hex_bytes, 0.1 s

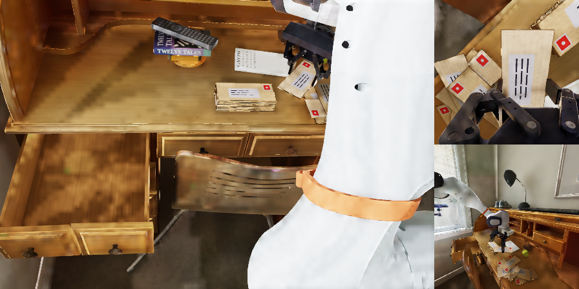R 309 631 796, 0 100 0, -82 0 58, 69. Camera 713, 9 76 64, 99 -11 0

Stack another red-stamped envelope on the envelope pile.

87986B80080580C8F78A6
